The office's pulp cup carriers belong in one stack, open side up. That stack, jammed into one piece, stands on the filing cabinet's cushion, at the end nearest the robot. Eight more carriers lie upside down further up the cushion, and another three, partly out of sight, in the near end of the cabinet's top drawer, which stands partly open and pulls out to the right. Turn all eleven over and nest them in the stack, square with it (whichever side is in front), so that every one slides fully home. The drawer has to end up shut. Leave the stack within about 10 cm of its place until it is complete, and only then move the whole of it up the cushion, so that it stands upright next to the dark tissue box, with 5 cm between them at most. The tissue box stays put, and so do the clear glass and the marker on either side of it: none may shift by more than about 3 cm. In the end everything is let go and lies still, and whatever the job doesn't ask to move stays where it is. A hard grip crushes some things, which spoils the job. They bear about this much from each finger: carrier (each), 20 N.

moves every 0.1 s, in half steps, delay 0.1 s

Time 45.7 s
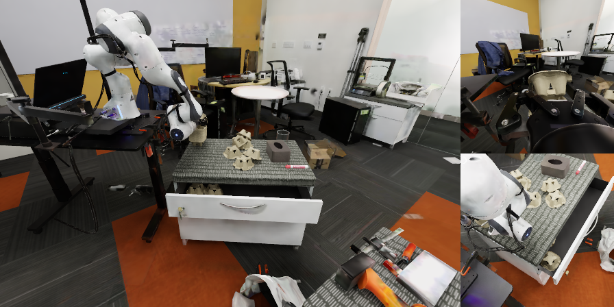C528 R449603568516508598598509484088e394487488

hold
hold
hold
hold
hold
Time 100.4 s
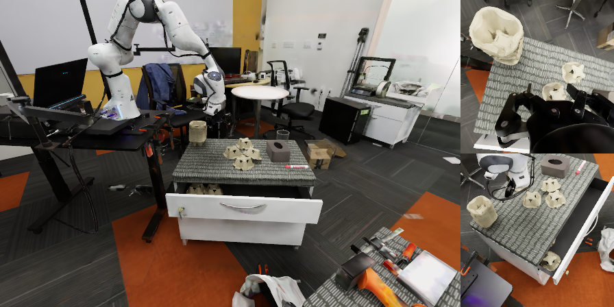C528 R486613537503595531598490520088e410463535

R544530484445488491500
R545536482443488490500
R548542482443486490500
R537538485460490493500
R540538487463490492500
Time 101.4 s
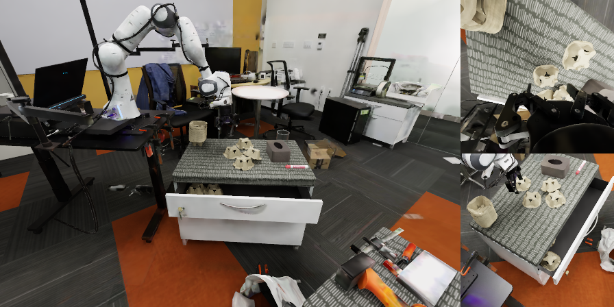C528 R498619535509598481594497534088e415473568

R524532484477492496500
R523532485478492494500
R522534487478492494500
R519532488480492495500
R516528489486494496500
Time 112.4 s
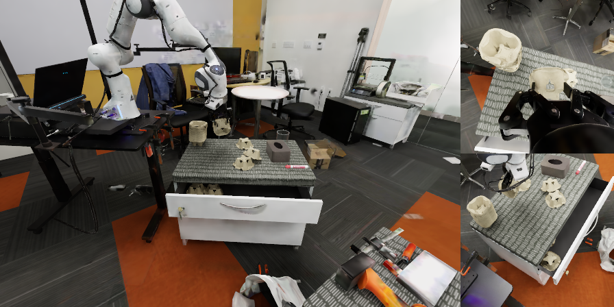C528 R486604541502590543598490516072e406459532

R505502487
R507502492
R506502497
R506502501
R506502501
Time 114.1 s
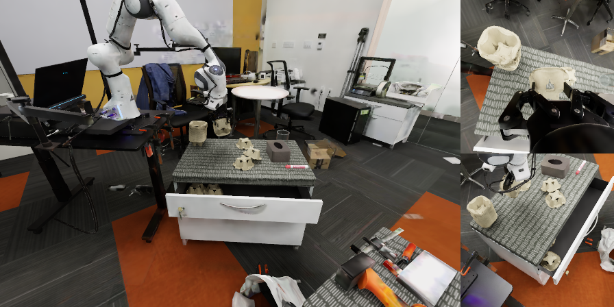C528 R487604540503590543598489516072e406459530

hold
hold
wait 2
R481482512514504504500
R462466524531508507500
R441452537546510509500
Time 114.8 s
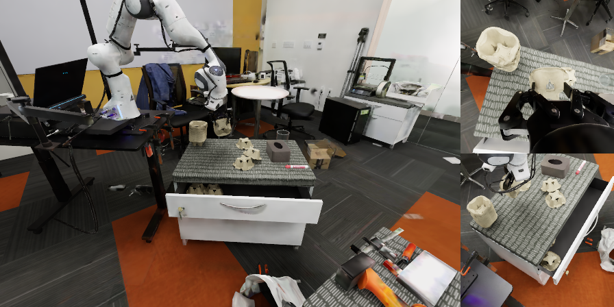C528 R487604542503588547599490513072e405459529

R427438541554510506500
R419432543557510506500
R413430549557508506500
R412434555555508505500
R412438559555508505500
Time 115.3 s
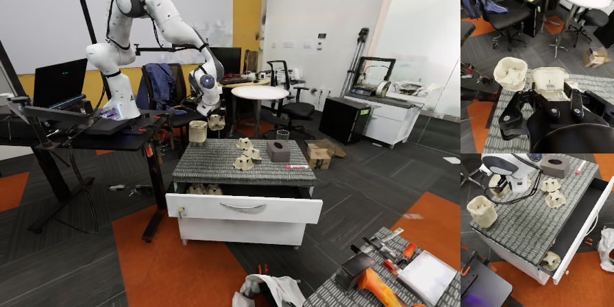C528 R476597549504567574600493501072e402458521

R411444561555508505500
R409448560555510505500
R412454559555510505500
R413462560557510506500
R415474561557510506500
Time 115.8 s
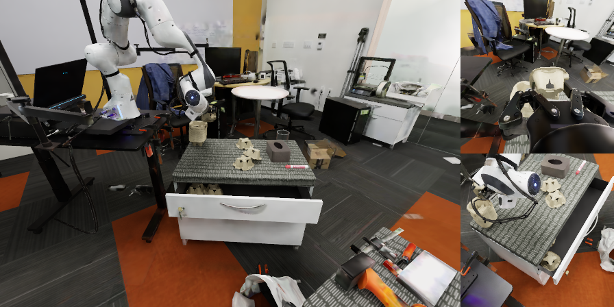C528 R461590559507539592600498493072e399460513

R419484563557512506500
R435498552560512505500
R450508542560514505500
R471520525545510503500e520594442
R490530513529508498500e520582458
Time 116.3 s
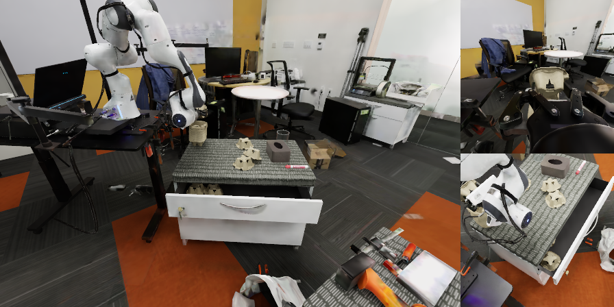C528 R448592569513509599599507486072e401471504

R504526505516504496500
R508516502511500497500
R507502500508498498500
R503496499506498497500
R498492499505498499500
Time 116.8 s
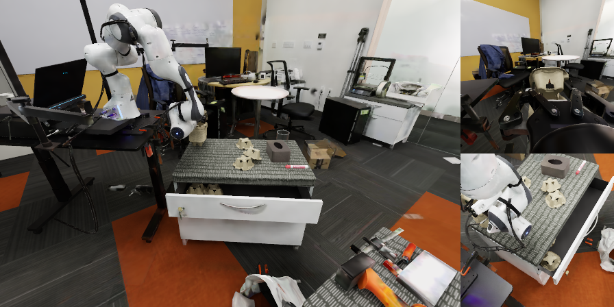C528 R449599569516504599598508484072e403481500

R496490500505498499500
R495488501505498499517
R495486501504498498517
R495486501504496498514
R495486501504496498505
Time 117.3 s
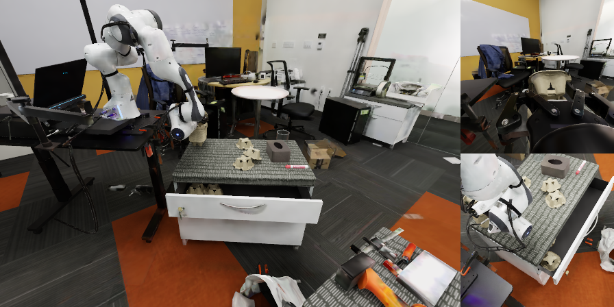C528 R450599569516503599598508484088e404482499

R495486501
R493490500
R493494500
R492496498
R494498499
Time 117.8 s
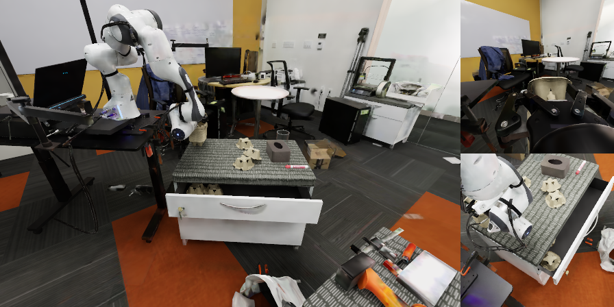C528 R450598569515501599599507485088e404482499

R495498497
hold
R496512491497500501500
R496524484493500500500
R497534477490500501500
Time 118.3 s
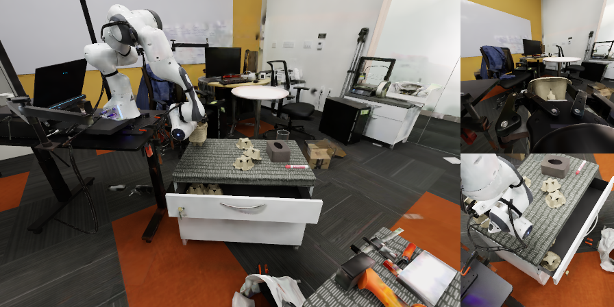C528 R449598568514502599599507486088e404482499

R498544476489500503500
R500550477487500502500
R499556478486500504500
R500550484489500503500
R500542488495500501500
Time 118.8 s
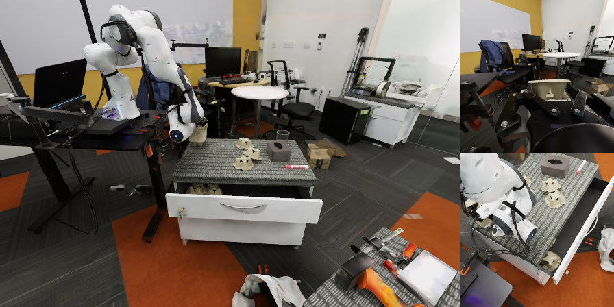C528 R448604563514508599599507485088e403482499

R501532487
R501528482
R499522469
R498516460
R497510445
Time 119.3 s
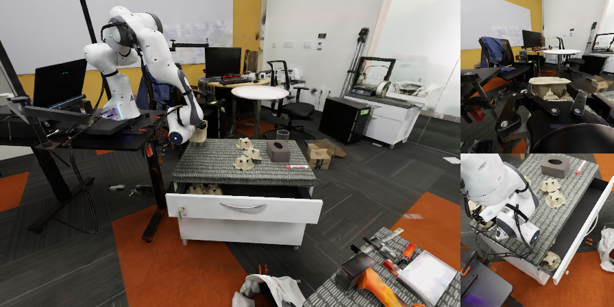C528 R447607558513511599599506486088e403484498

R499506434
R507496430
R515488432
R518488446
R529470450
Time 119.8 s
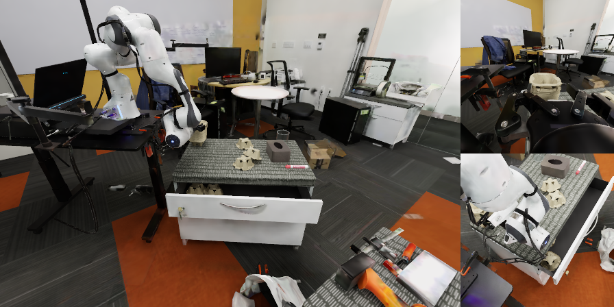C528 R447605546514511598599505486088e401484495

R539454449
R534460462
R522472474
R509486489
R502496497
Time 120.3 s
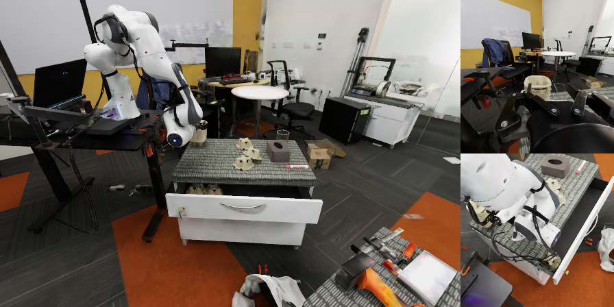C528 R452599539513510599599505486088e400482494

hold
hold
hold
hold
R501500505
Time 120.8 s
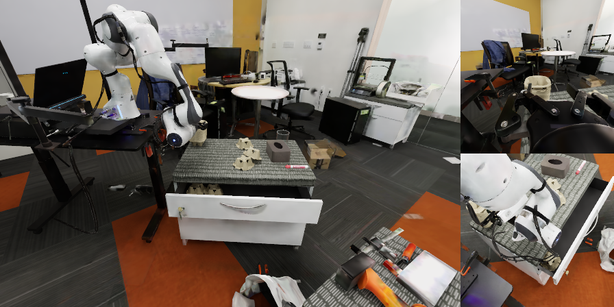C528 R452599539514510599599507485088e399482494

R501502505
R500502504
R499504502
hold
hold
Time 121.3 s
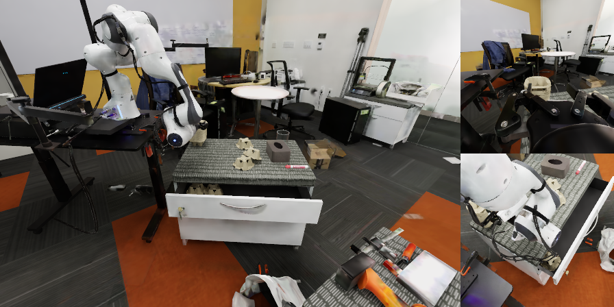C528 R452599539514509599599507485088e399482494

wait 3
R502502501491494453500
R502502501484490405500
R522504494474482410500
R542506488466480436500
R560508482457476459500
R571504482451474469500
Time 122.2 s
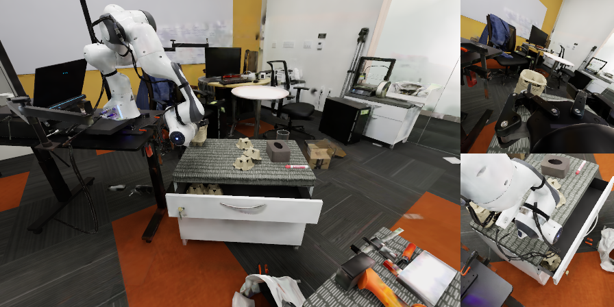C528 R456601538511518598594465496088e399481495

R576502482448472474500
R575504484449472477500
R572506484449472477500
R568510482449474479500
R568512480449474479500
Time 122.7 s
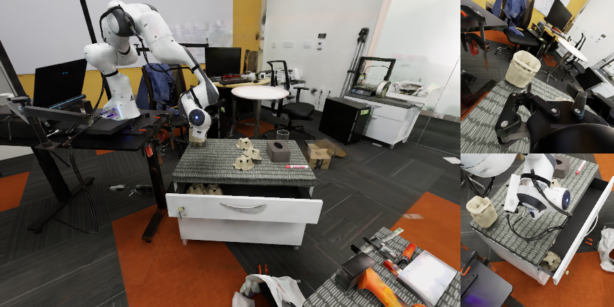C528 R470602535500546589587455523088e403475503

R567514477449474479500
R568514475451474481500
R568514475450474482500
R570512476450474482500
R571512474450476482500
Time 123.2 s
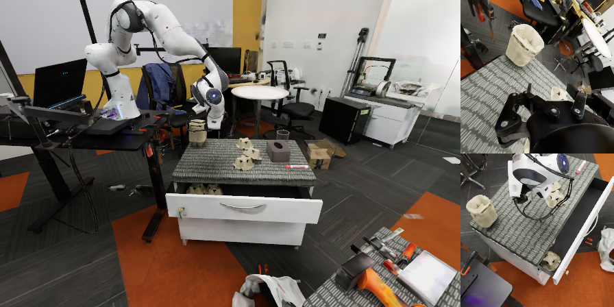C528 R483606531496571570575456549088e407472513

R573512475450476482500
R571512474450476482500
R570512476450476482500
R571512477450478482500
R573512475450478482500
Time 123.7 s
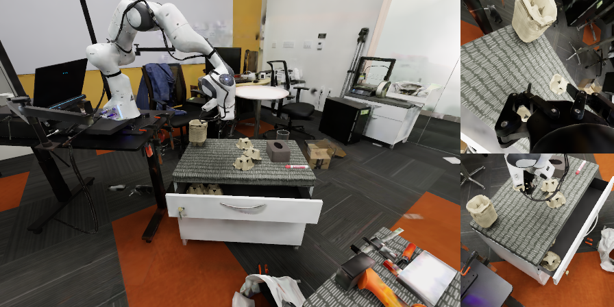C528 R496609528497589545561466572088e412471523

R573512475451478485500
R575514475451476485500
R577520476450476482500
R580524475450476482500
R580528475450478482500
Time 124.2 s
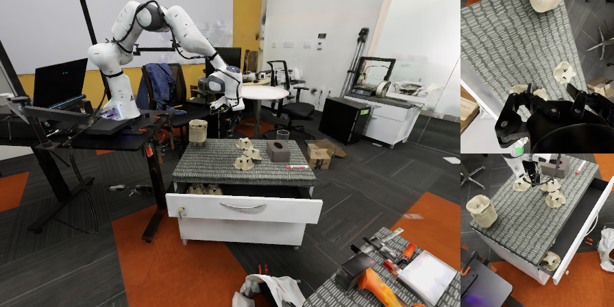C528 R508611524503599516546484587088e416473534

R581528476450478482500
R584528475450476482500
R564520482464482486500
R561518483466484487500
R559516479468486488500
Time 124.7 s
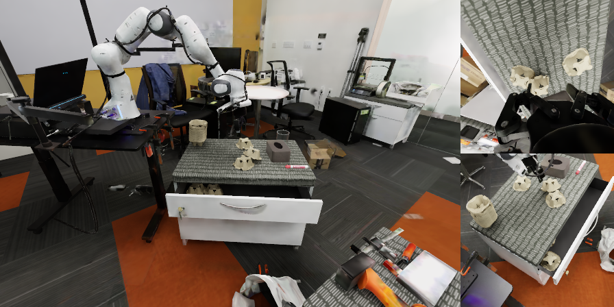C528 R518616521512599492535503594088e420480545

R557512478466486487500
R548510486474488489500
R543510490477488491500
R540508491479490492500
R539506488479490492500
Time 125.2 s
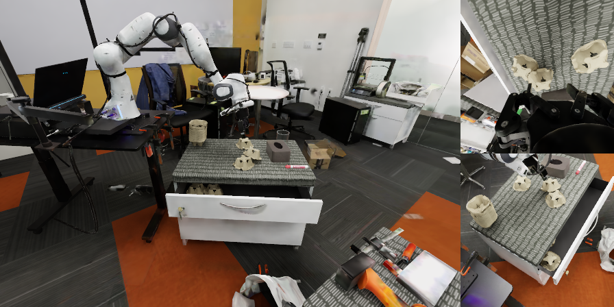C528 R524619518518596480529515595088e422486551

R538506490480490491500
R536506494480490491500
R535506493482492492500
R534504494483492493500
R530498497485494494500
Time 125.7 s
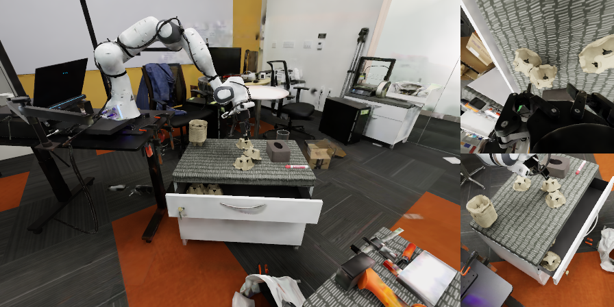C528 R527621516522594473526521594088e424490554

R526494499489494496500
R523492500490496497500
R522490502493496496500
R521490501493496496500
R518490501495496497500
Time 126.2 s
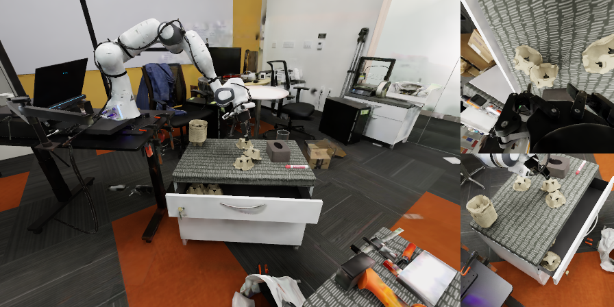C528 R528621516523593470525524594088e424492556

R515492502
R510496503
R504498500
hold
hold
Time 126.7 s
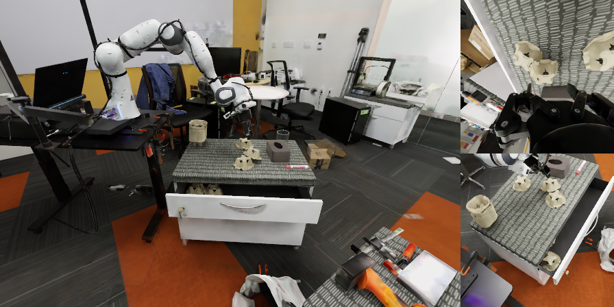C528 R530620516525592469524525594088e424493557

hold
hold
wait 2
R498524496497500501500
R497550489495500501500
R499548490
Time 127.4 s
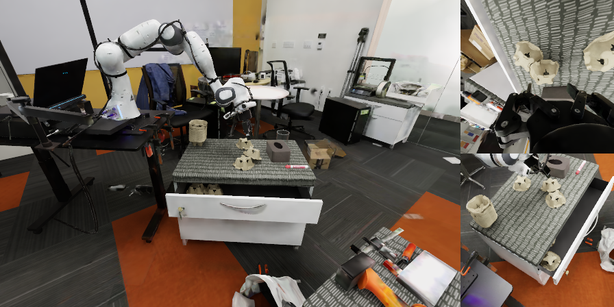C528 R529622515524592468524526594088e424495557

R505554487493500500500
R511550486494500499500
R515546486494500499500
R513534489
R515530490494500499500
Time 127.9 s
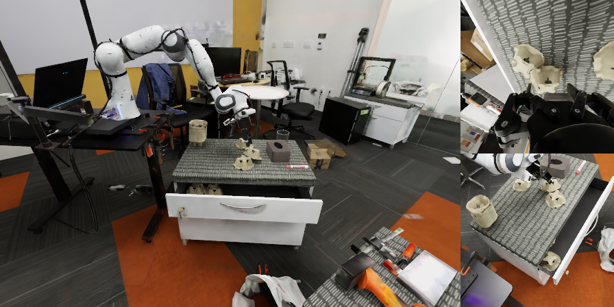C528 R529632513523591465524529593088e425502557

R513526489
R513522489
R511520490
R510518492497500501500
R509518489
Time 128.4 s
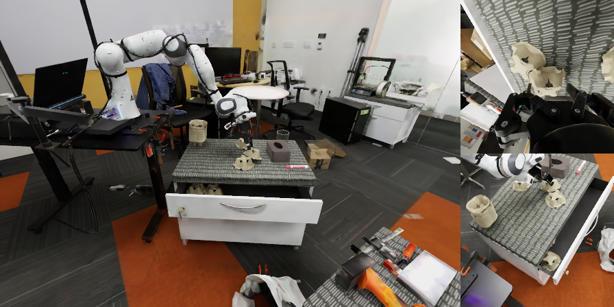C528 R531635512524590463524531592088e426508557

R506518490497500501500
R506516490
R506514490
R505510491
R502506492
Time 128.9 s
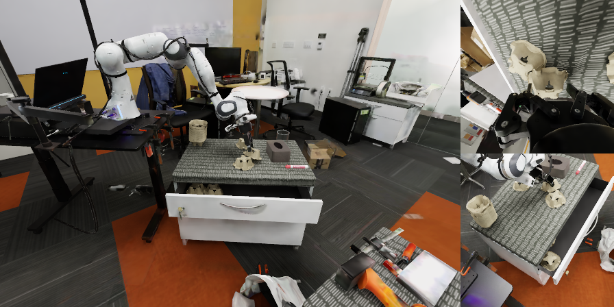C528 R532638511525589462523532592088e426511557

R501502494
R501502494
R500502496
R499502495
R499502495
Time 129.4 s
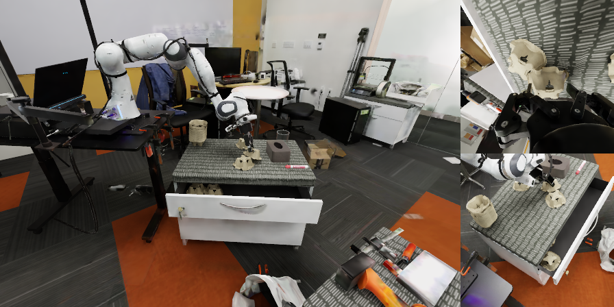C528 R532638511525589462523533592088e426512557

hold
hold
hold
R500502504
R500502504
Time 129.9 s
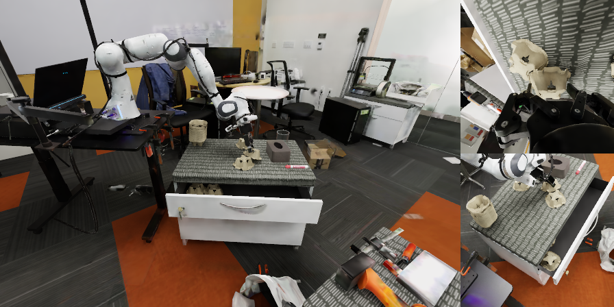C528 R532638510524589462524533592088e426512556

hold
hold
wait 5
R498498499500500500483
R500498500500500500483
R503494499500500500487
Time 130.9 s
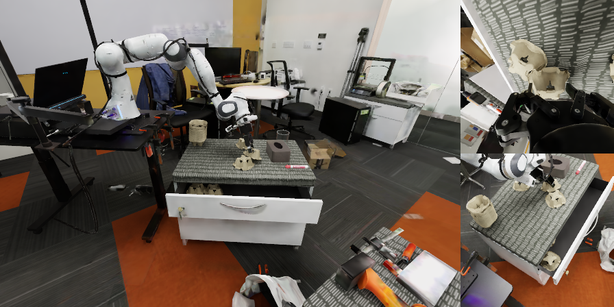C528 R532638510524589462524533592076e426512556

R505490499
R502484501
R500478500
R498466503
R497454505
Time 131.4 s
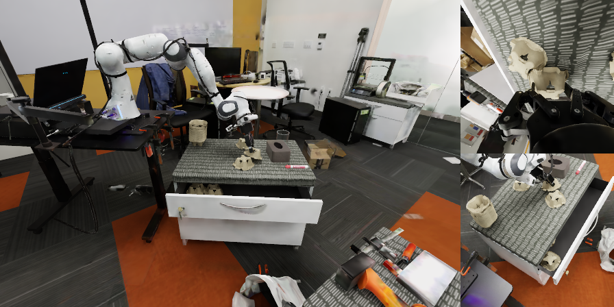C528 R533637510525589462524532592073e426511556

R494444503
R487438502
R480426502
R476418505499498506500
R474434505509540489500
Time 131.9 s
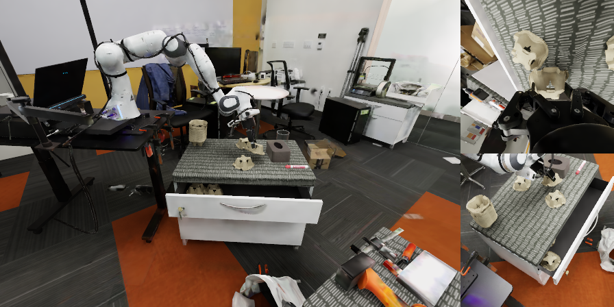C528 R536628510526589463525531592073e426506557

R471454506522582471500
R449456519532582482500
R431452534537564496500
R417438542542544511500
R409426548546536516500
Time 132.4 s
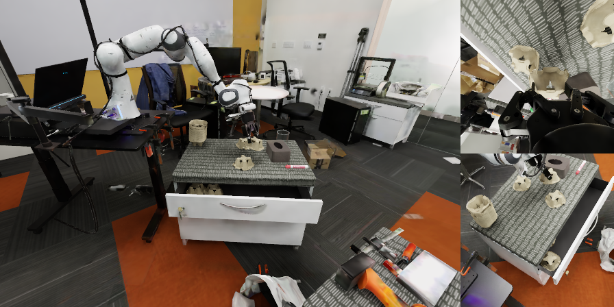C528 R531621513519593469561513578073e424496558

R403422554552530519500
R400424559554526518500
R396430562554524518500
R395434564553522517500
R399442561548520517500
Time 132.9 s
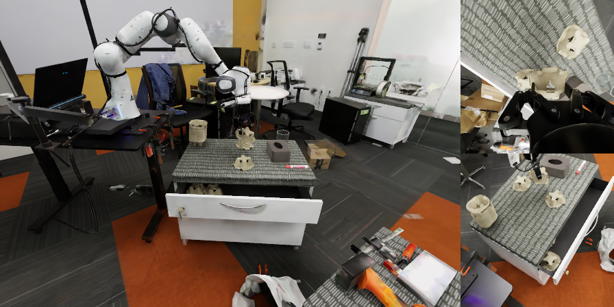C528 R519609521505600497575498566073e420480551

R406450556545518515500
R418458549537516512500
R437470537525510508500
R444476532521508508500
R448482530519508507500
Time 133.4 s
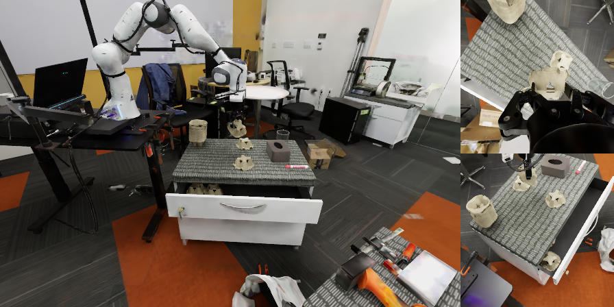C528 R509603528499599517581491558073e416470544

R452484527518508506500
R455484522516506505500
R458482520516506505500
R459482518514506504500
R461484519515506502500
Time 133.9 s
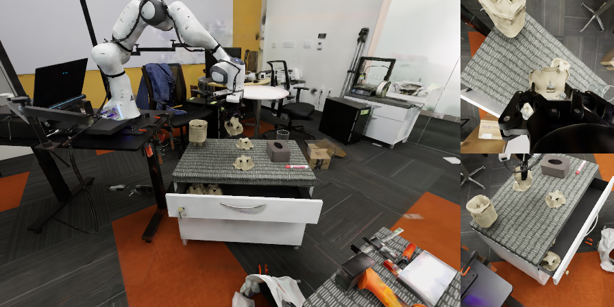C528 R505601531496597525584489554073e414467542

R461484519515506502500
R465486516511504502500
R470490512508504502500
R473492510506502501500
R476494509
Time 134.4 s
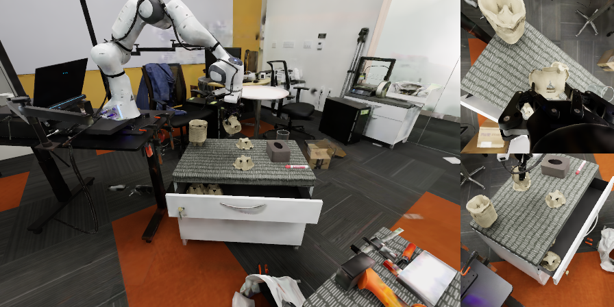C528 R503599533496595529585488551073e413466541

R477494507
R477494507
R481494505
R486494504
R493496500
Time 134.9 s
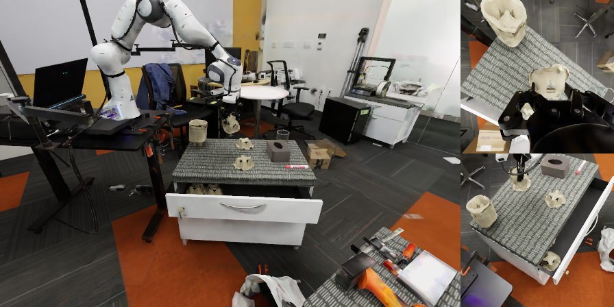C528 R500599534495595532585487551073e412465541

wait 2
R504504498
R504504498
R504504498
R504504498
R504504498
R504504498
R504504498
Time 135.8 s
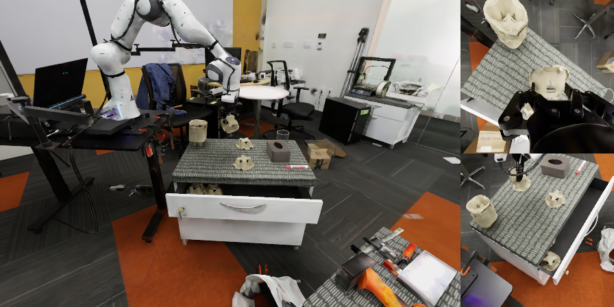C528 R500598534496595532585487551073e411464541

R503504499
R503504499
R503504499
R503504499
R503504499
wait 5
R481488517513508505500
R457476533527514509500
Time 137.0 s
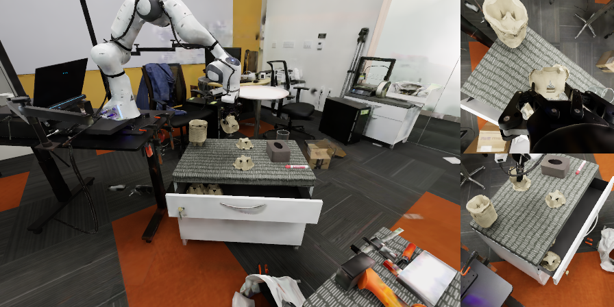C528 R500599534496595532586487550073e411463540

R433466547540520514500
R414456551547522518500
R403448554550524518500
R400444559550524518500
R398444563550524518500
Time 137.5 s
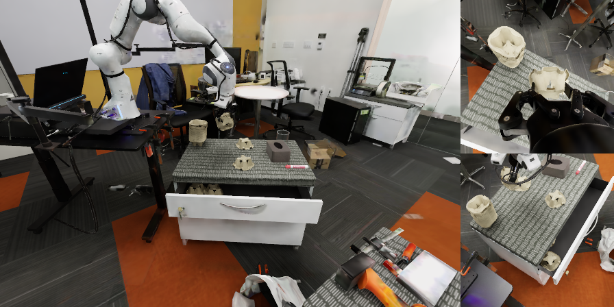C528 R489596542494582557593484533073e409461535

R396446566550524518500
R396450566550524518500
R396454566550524518500
R397458565550524518500
R397460565550524518500
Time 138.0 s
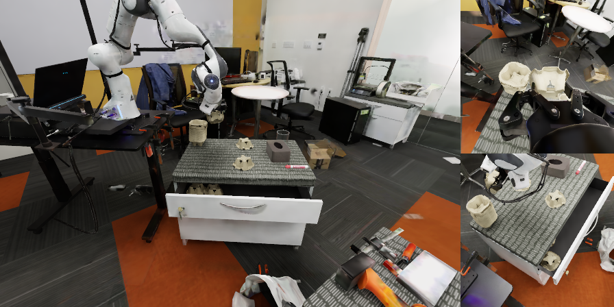C528 R473591553497560580598488513073e405458529

R400464564550524518500
R401468562550524518500
R403476562550524518500
R406486561550524518500
R421502551552524519500
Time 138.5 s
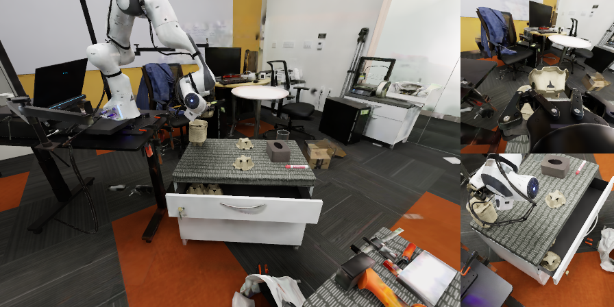C528 R457588564506533594600497495073e404460522

R438512542552524519500
R460526528538518515500
R479534516524510510500
R494528510515504506500
R505518508510502503500
